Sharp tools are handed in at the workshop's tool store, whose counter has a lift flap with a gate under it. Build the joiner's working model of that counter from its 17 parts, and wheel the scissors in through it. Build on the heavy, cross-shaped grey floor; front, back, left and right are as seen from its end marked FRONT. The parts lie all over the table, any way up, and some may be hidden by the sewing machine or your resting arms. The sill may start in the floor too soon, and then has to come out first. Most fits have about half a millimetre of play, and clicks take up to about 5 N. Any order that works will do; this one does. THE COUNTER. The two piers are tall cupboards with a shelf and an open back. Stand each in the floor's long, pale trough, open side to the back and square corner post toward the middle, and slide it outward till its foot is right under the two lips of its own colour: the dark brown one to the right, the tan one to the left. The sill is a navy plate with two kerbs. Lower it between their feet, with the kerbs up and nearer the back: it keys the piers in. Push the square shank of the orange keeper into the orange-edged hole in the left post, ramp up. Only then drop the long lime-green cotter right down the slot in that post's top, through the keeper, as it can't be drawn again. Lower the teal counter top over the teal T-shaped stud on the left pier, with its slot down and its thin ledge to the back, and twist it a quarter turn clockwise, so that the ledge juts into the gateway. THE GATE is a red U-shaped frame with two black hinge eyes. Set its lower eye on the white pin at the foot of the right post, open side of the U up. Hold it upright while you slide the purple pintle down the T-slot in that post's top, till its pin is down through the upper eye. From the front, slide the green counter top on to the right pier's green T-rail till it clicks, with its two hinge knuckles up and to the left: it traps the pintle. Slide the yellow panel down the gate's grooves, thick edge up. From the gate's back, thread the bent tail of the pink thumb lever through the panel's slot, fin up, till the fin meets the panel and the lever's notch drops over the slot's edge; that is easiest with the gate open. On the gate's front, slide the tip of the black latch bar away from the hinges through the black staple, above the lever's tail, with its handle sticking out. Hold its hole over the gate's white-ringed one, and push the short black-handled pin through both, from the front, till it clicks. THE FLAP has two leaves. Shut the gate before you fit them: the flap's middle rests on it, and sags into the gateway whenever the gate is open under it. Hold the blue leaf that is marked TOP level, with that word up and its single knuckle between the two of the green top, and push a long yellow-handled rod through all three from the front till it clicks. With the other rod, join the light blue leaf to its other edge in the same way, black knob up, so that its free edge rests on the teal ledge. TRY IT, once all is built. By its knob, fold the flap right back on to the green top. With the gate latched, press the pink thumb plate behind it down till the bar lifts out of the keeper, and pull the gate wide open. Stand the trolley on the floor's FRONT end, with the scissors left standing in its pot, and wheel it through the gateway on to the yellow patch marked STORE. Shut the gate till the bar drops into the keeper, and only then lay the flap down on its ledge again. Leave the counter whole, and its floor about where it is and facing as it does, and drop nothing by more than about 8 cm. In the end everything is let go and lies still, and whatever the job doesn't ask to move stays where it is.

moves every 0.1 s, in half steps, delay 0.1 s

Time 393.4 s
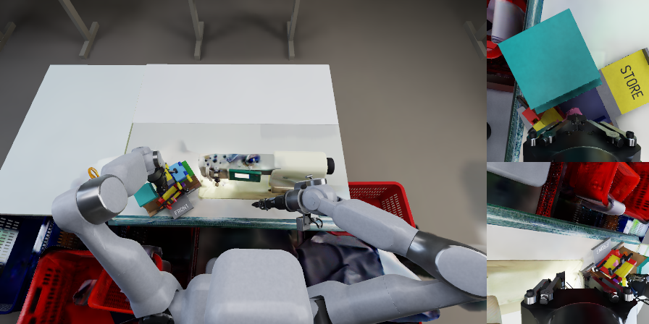C564 R509741322438576518423444469021e618643259 L414775348501600500484501599000e418631289

L501498494
L500496496
L500496498
hold
hold
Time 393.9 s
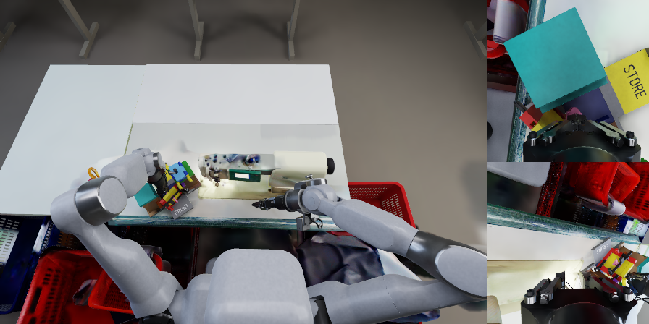C564 R509741322438576518423444469021e618643259 L414775347501600500484501599000e418630289

hold
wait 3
L505498486
L510500473
L520500462
L526500456
